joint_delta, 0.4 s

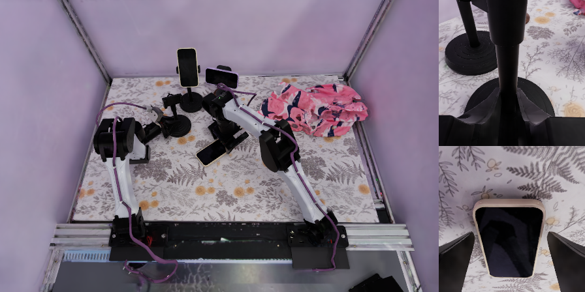R joints 40 143 129 -76 9 93, 362 13 29, 10 -12 -99, -79 -61 0, 86. L joints 4 133 48 89 52 -4, 466 208 50, 66 -75 2, -75 -66 -1, 16. Camera -185 -8 955, 50 3 -87, 1 -100 -3

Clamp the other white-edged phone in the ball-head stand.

R500500476528507502501 L499500498489501500484
